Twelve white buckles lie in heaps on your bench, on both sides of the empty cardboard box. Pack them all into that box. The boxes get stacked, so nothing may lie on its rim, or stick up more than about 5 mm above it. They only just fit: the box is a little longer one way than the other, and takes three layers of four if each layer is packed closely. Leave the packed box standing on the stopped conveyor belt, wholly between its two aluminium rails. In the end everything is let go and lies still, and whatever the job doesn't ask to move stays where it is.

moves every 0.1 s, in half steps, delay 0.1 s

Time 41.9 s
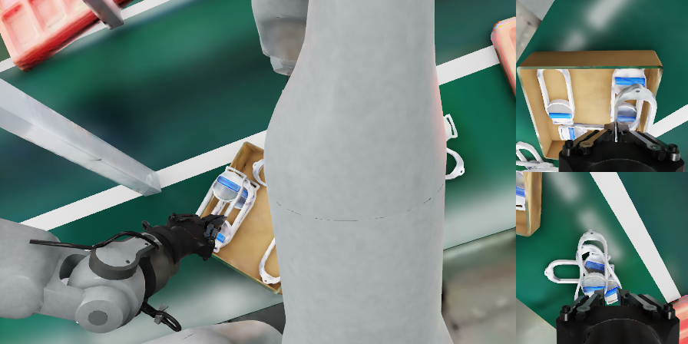C569 R515685326537593501528488595020e498528296 L438694288526587543415500552005e347580273

hold
hold
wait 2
R500522500503500505500 L502512501502502499496
R499544502503498511500 L502522501
R506558493502500517500 L499530498501500498496
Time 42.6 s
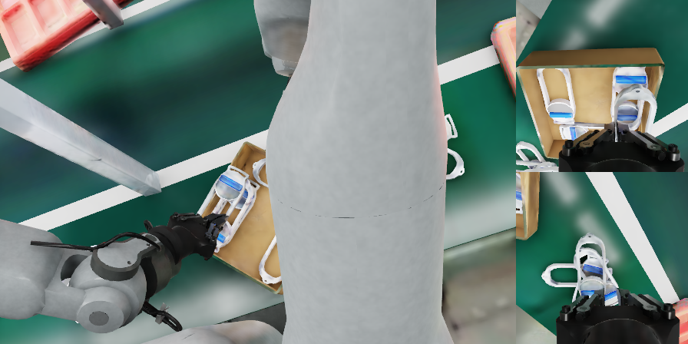C569 R514688328535594503527487595020e500529297 L439695288527586544415500553005e346583273

R510560494503500519500 L502526499e495532496
R514556494504500516500 L501526498e495530496
R513552491503500513500e572540518 L498522499
R510544492500500508500e560538515 L498518499
R505538495 L501516498
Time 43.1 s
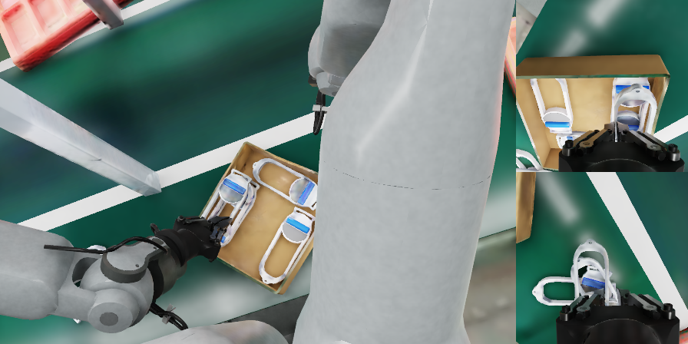C569 R516701328522597507527487595020e511537302 L439701288528585544415500553005e345589273

R504526501 L502514499
R504520501 L502510499
R502510501500500500480e520514503 L501506498501502498514
R499506502500500500480e520510501 L502504499501502498510
R498502501502502501488 L499502498500500500508
